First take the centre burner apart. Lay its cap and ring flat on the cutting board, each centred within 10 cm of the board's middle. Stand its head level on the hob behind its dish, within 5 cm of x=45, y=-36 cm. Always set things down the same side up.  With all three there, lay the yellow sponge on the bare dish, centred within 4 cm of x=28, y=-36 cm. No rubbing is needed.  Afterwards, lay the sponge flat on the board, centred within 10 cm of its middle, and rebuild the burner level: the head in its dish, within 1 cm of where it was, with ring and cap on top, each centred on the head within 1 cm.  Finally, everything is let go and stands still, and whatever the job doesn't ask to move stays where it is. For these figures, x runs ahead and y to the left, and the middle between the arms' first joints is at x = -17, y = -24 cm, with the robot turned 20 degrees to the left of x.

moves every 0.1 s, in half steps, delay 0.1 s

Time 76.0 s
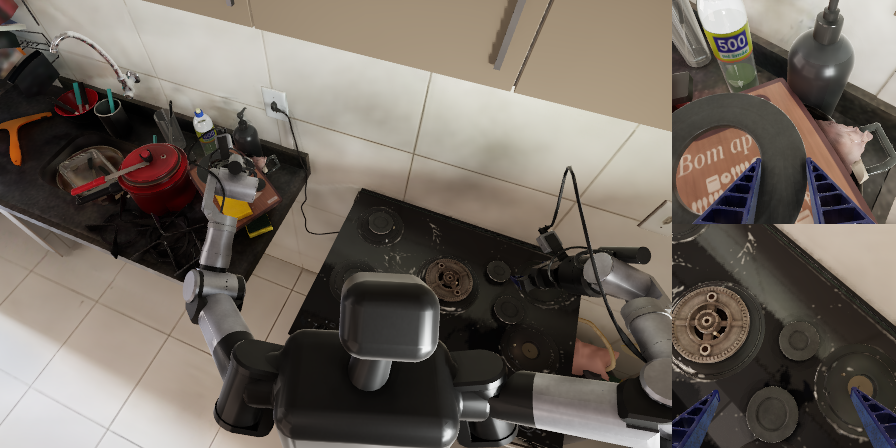C557 R631750372477581554592500539103e631670275 L426745467481555581597499523037e432727351

L674496525508534503490e536504516
L723494519510544503490e544504519
L766500499510554503490e552502520
L797504472510560503490e560500521
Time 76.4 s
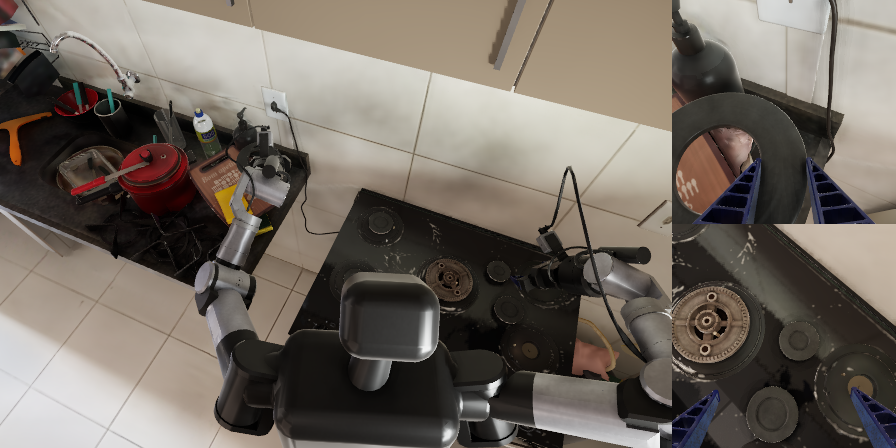C557 R631750372477581554592500539103e631670275 L469745470506550587600500494037e440728354

L819512437508564503490e566498519
L823522397506568503490e570496518
L693516427504542502490e543498509
L682524403502542502490e542498507
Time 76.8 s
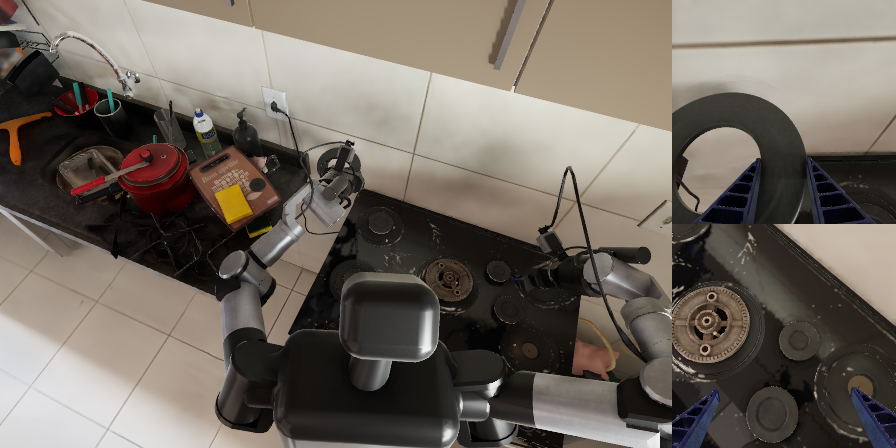C557 R631750372477581554592500539103e631670275 L527748455540546579589501454037e452727357

L726542352500556504490e555494508
L683532375498546502490e546498505
L643540369498542504490e540494502
L659564322495552508490e548492501
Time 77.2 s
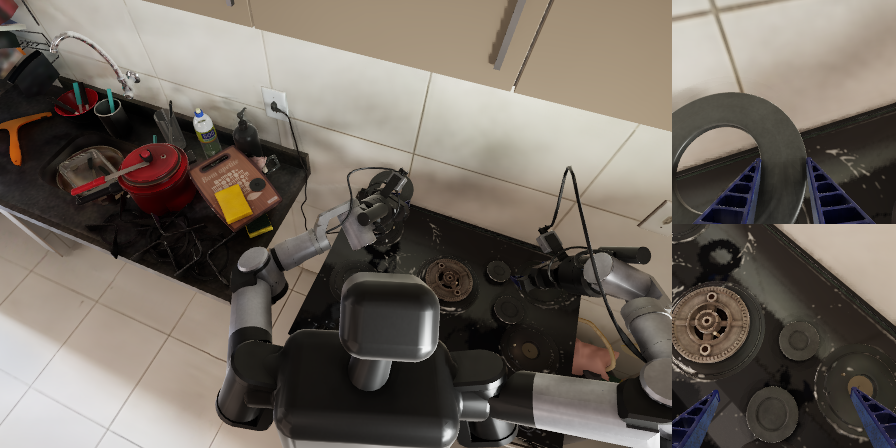C557 R631750372477581554592500539103e631670275 L560754432561548564571503430037e462726358

L683582263493564509490e564494499
L631578283493554511490e557492498
L586578308493546511490e547492497
L556566339493538509490e537494496
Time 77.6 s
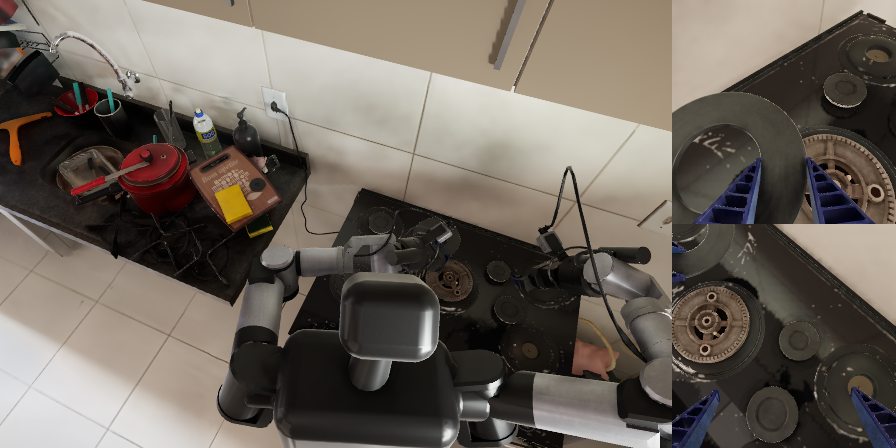C557 R631750372477581554592500539103e631670275 L590770387577555532538501407037e471725358

L529554382495526509490e527496497
L514532431497516506490e516498498
L505512470498506502490e506498499
L503502490
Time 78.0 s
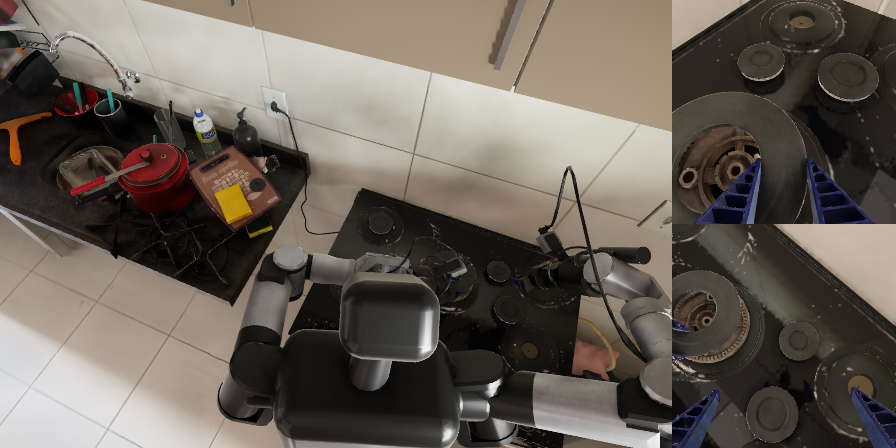C557 R631750372477581554592500539103e631670275 L594778372578559521526500403037e475724358

L503502494
L501502494
L500502496
L500502496
L500502496
hold
L502524498
L502548498
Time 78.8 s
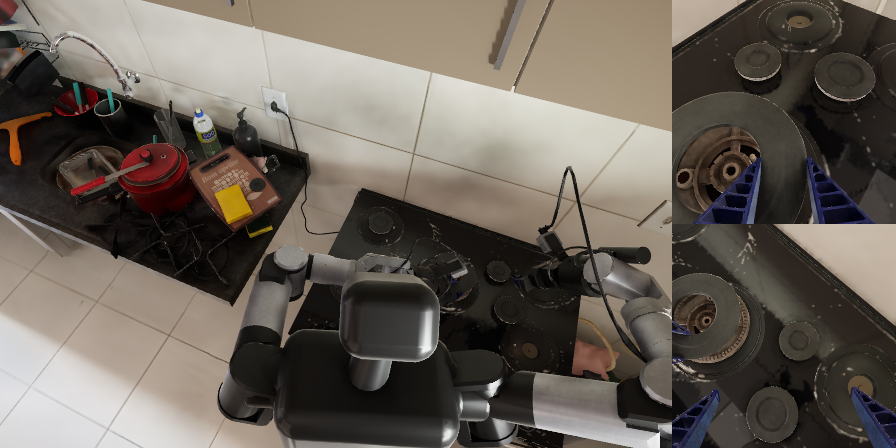C557 R631750372477581554592500539103e631670275 L595778371579558521526500403037e475725357

L500550500
L500536502
L500522502
L500518502
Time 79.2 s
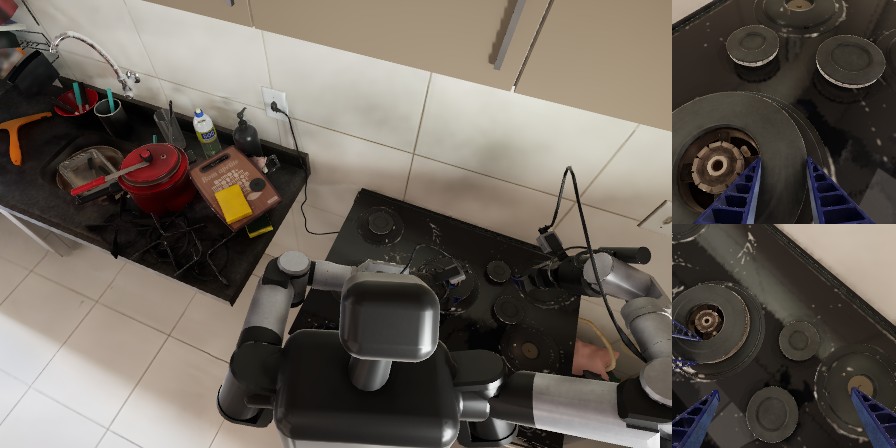C557 R631750372477581554592500539103e631670275 L594786371578559521526500403037e476729356

L500508502500500500514
L500504500500500500506
hold
hold
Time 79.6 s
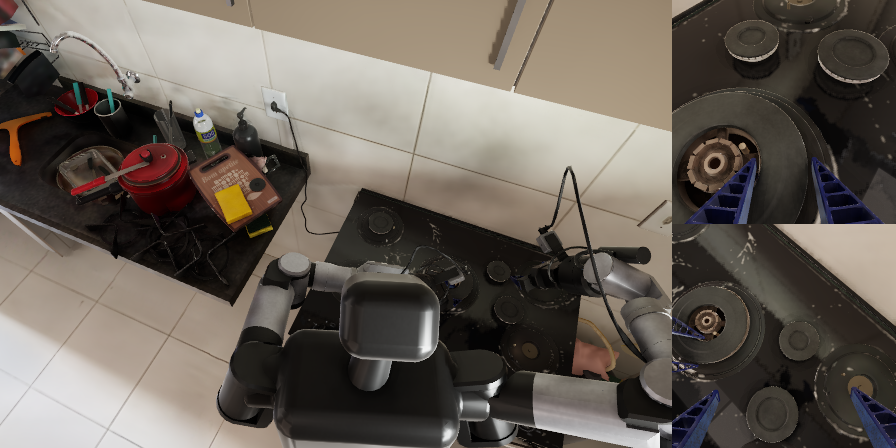C557 R631750372477581554592500539103e631670275 L595787371578559521526500403043e476730356

hold
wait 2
L498482500
L496464500
L492448501
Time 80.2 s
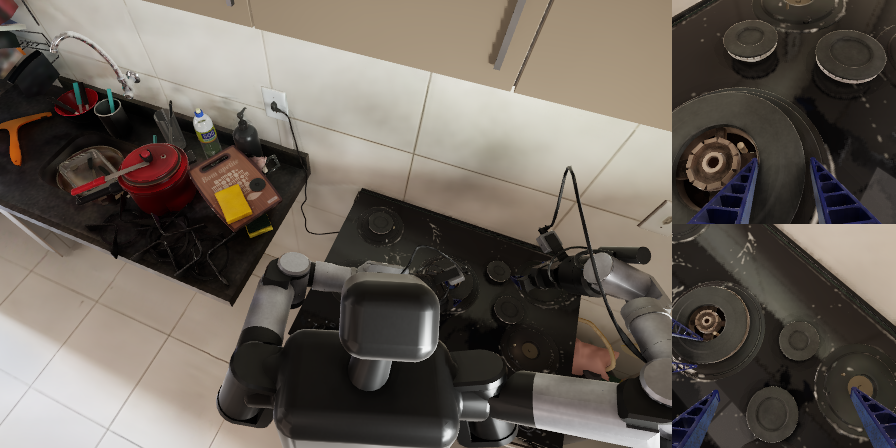C557 R631750372477581554592500539103e631670275 L594784370578559520526500403043e475728356

L486446498e484458516
L484446498e482456516
L482448498
L490468499
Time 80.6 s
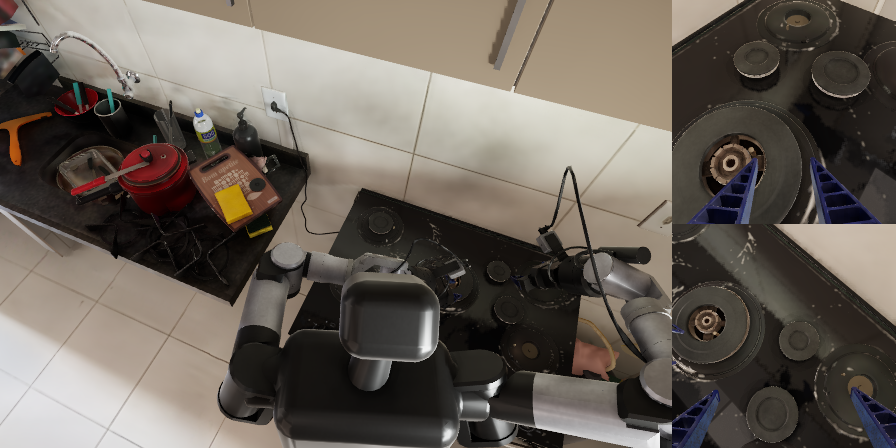C557 R631750372477581554592500539103e631670275 L591774370578559520526499403043e473722359

L498488500
hold
hold
L492494521502494500500e494500501
L471478577502478498500e480504502
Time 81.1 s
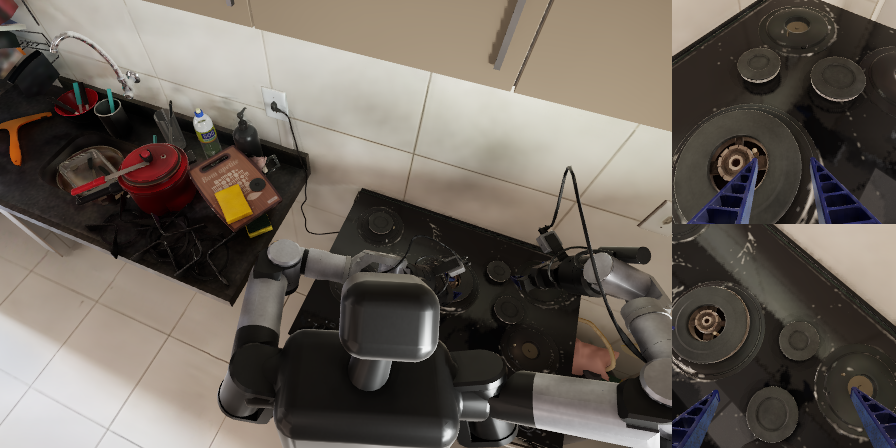C557 R631750372477581554592500539103e631670275 L591772371578559522527500404043e470720360

L434458656502454496500e457510503
L379446724505430494500e439516501
L314442761503412494500e424518498
L370468659500444496500e452512497
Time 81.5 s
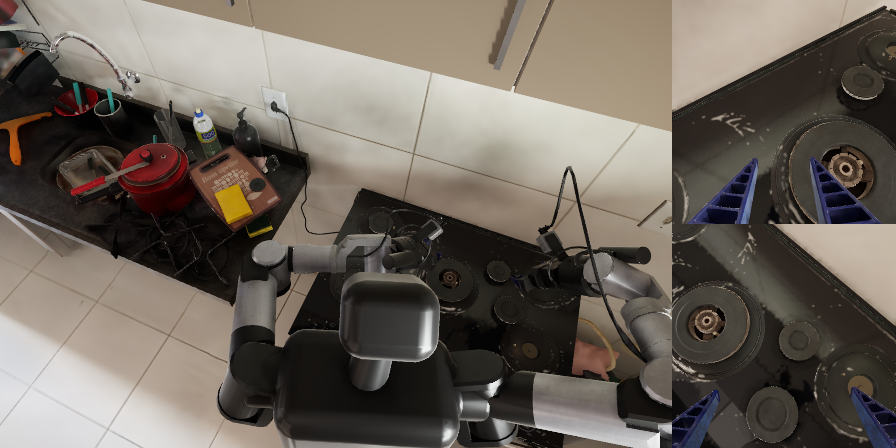C557 R631750372477581554592500539103e631670275 L567762412562555556566501425043e461722359

L328468654500438496500e446512494
L223460691498410496500e425516486
L279474645498432498500e443508490
L272482597496432498500e447510486
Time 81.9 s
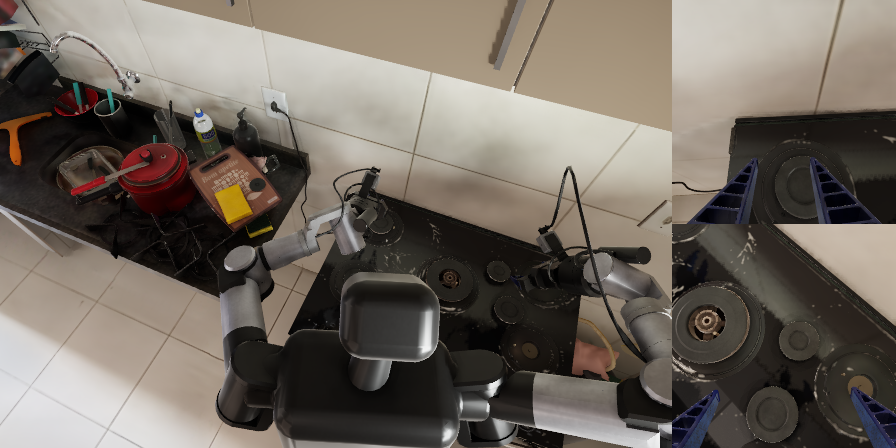C557 R631750372477581554592500539103e631670275 L525756443530554579594500465043e448725357

L184474592496408496500e434510479
L256484563498434500500e444504482
L291492519498444498500e454504483
L252486501498432498500e450504478
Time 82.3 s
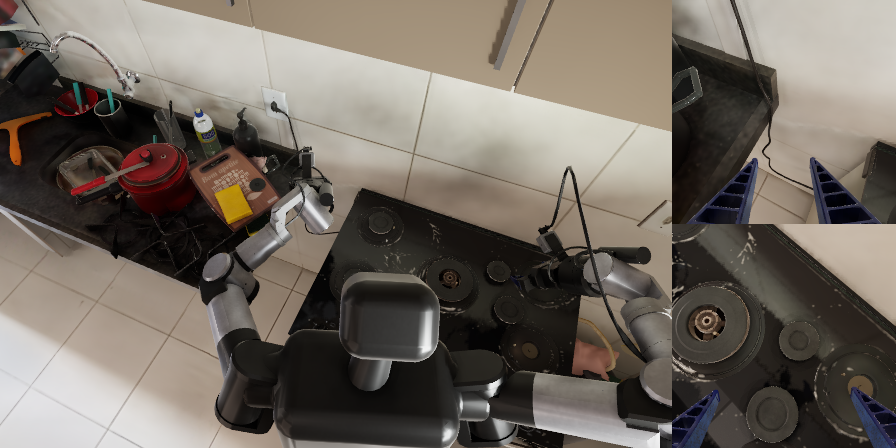C557 R631750372477581554592500539103e631670275 L478752455491555583599498512043e438726354

L240484489498430500500e446502476
L357492482498460498500e471502487
L443498490500484498500e489500495
L486500498
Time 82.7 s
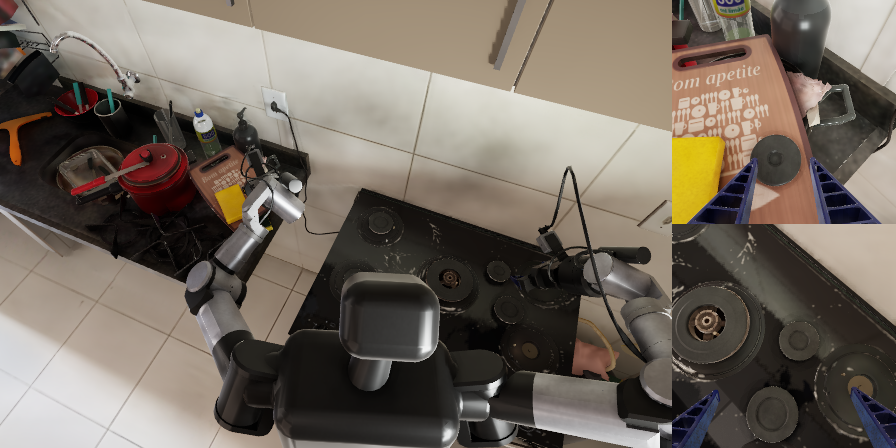C557 R631750372477581554592500539103e631670275 L442750453464556575589497545043e432727351

hold
hold
hold
hold
L495514508500500500518
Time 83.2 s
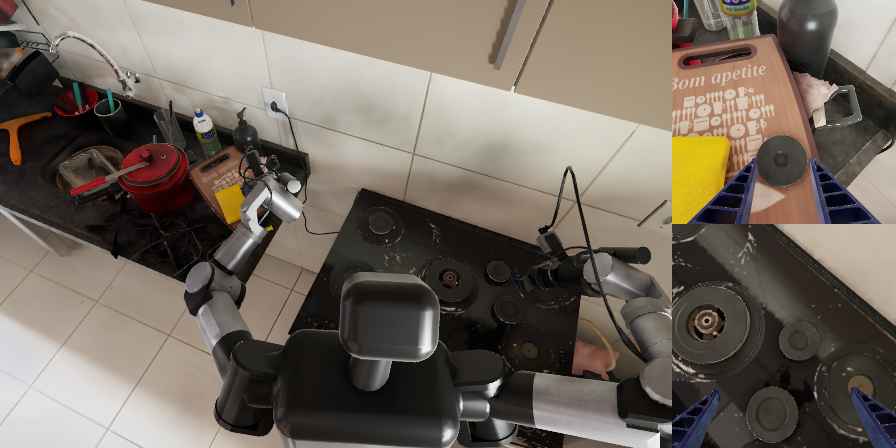C557 R631750372477581554592500539103e631670275 L442750453464556575589497545043e431727351

L491528511500500500518
L491536509498500500510
L495524506
L500520504498500500506
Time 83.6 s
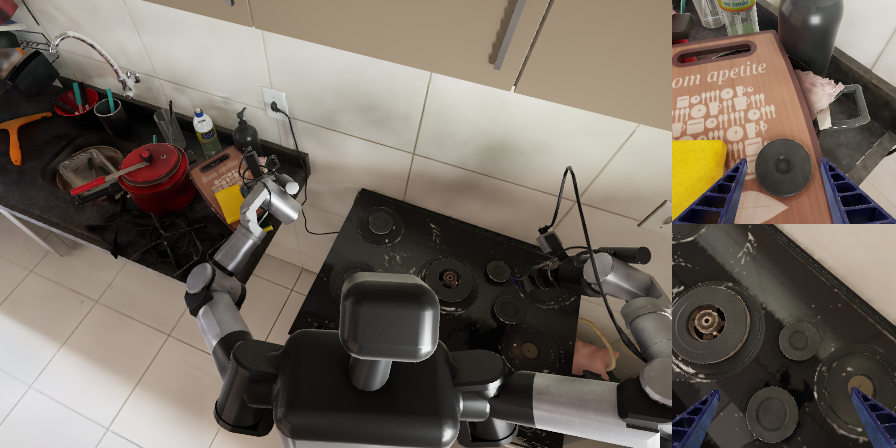C557 R631750372477581554592500539103e631670275 L440755456464556575589497545060e431728350

L500522502500500500506
L500522500
L500520500
L502516502
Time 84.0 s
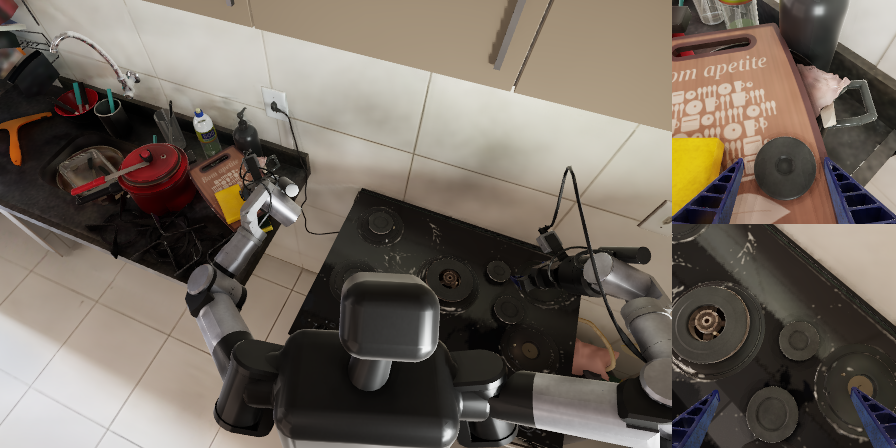C557 R631750372477581554592500539103e631670275 L440758456464556575589497545065e432729350

L500516500
L502514498
L502514498
L502512498
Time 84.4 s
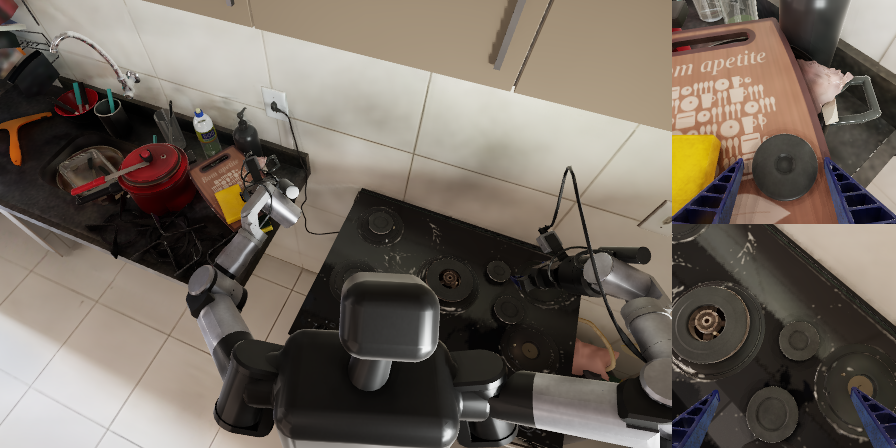C557 R631750372477581554592500539103e631670275 L440760456464556575589497545065e432730350

L500510498
L502508498
L502506500
L502506500
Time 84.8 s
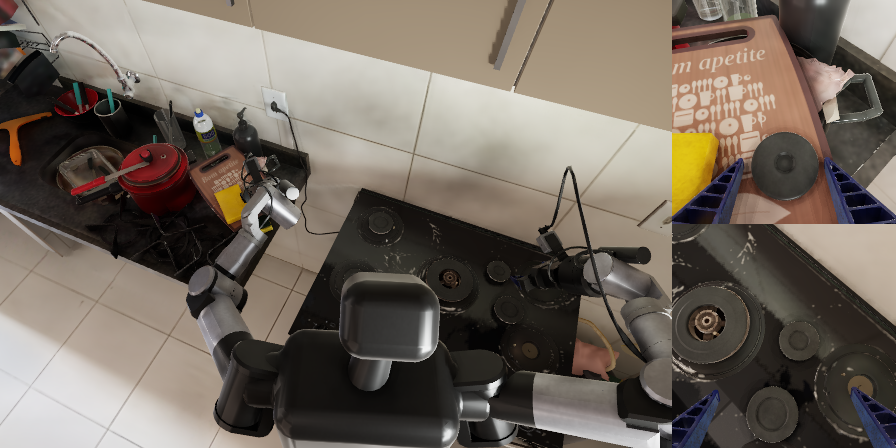C557 R631750372477581554592500539103e631670275 L440760456464556575589497545065e432730350

L502504498
L502506498
L502504498
L502504498
L504504496498500500495
L504504496498500500495
L504504498498500500476
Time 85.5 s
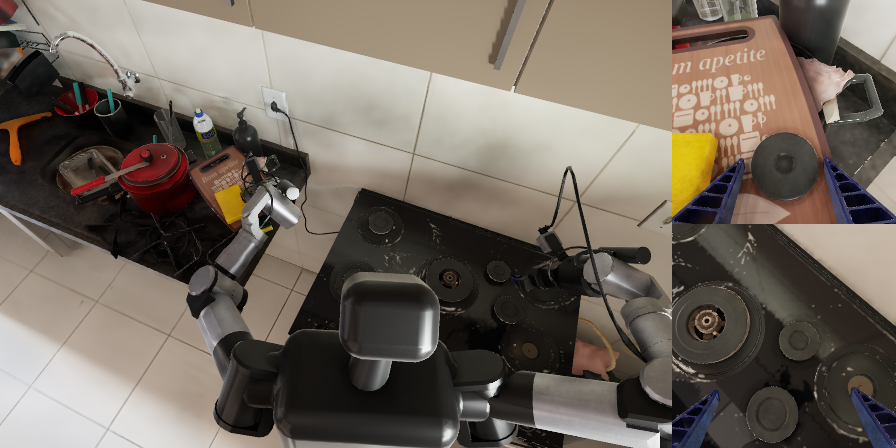C557 R631750372477581554592500539103e631670275 L440760456464556575589497545062e432730350

L504504498498500500479
L502504498500500500488
L500504498500500500489
L500504498500500500489
